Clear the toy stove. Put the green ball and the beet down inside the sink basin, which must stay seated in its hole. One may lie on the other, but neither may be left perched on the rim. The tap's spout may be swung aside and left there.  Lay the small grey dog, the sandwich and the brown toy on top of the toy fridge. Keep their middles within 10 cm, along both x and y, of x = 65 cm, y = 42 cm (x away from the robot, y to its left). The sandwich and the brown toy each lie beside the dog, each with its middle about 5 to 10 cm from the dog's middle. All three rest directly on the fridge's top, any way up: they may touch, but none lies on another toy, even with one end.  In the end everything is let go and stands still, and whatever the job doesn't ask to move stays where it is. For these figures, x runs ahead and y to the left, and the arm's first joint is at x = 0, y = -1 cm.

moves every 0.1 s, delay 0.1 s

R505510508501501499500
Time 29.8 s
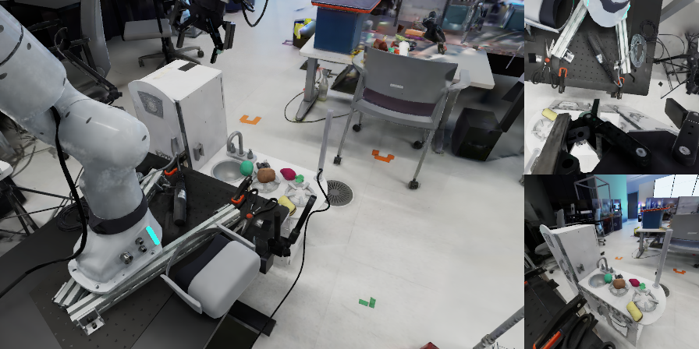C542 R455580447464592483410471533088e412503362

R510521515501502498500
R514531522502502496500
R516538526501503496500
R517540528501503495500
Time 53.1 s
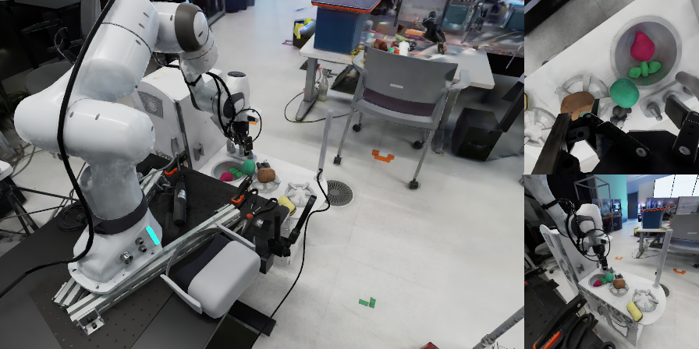C542 R477713523501600500451500587088e439563453

R507514506
R506513505
R506512505
R506512504
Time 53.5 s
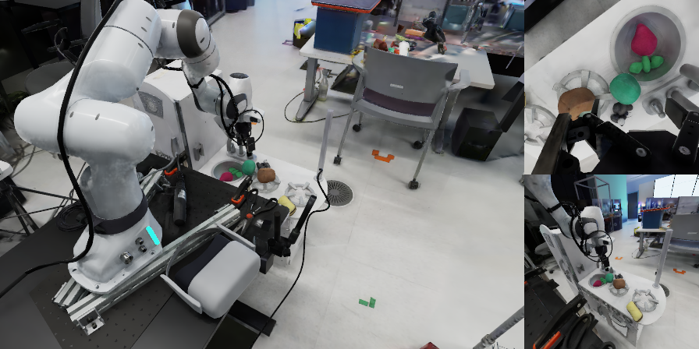C542 R479715525501600500452501588088e439567453

R505511504
R503510502
R501508501
R500507499
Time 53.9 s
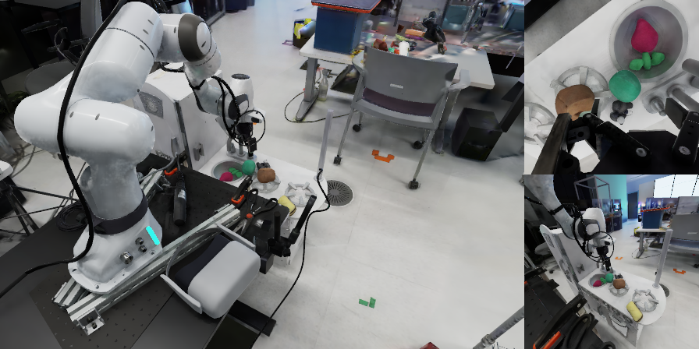C542 R481716526502600500452501588088e440569454

R500506499
R500506498
R500505499
R499504500
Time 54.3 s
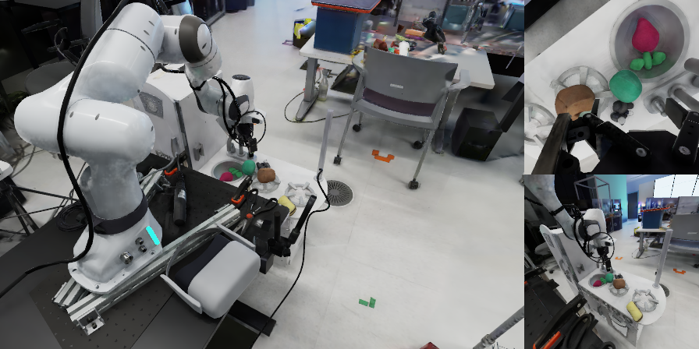C542 R481717526502600499452501588088e440570454

R497502501
R497500501
R497499501
R498499501
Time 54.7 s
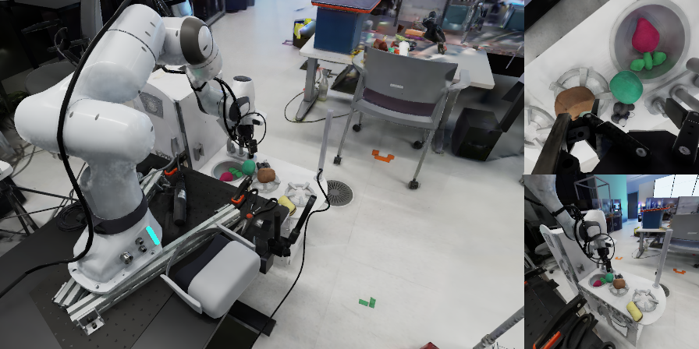C542 R481718526501600500453501588088e440571454

hold
hold
hold
hold
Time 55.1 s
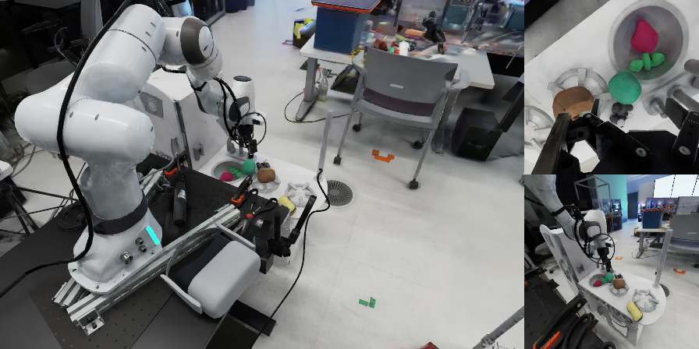C542 R481718526500600500452500588088e441571454

R504511502500506500500
R507524505500512500500
R509538506500515500500
R509549506499516499500
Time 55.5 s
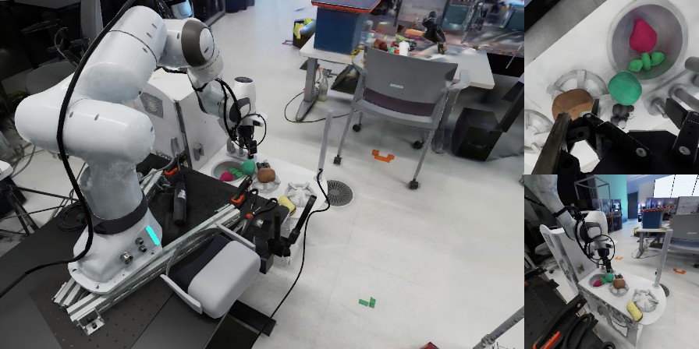C542 R481721526499600500457499590088e441574454

R507554505499512498500
R506554505500508498500
R506546506500505497500
R506538507500503497500
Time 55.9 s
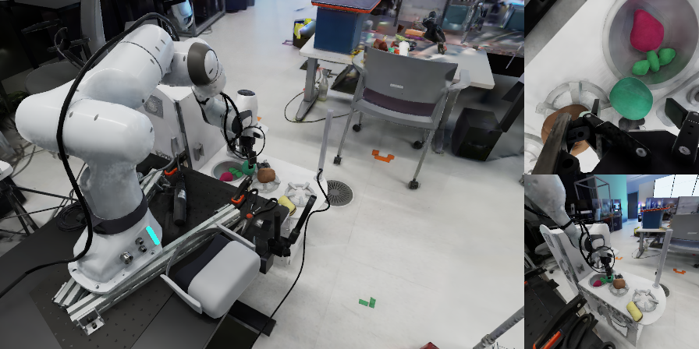C542 R482734526498600499466500594088e442587454

R506524507500503497500
R506514507500502498500
R506506505500502498500
R506502504500502498500
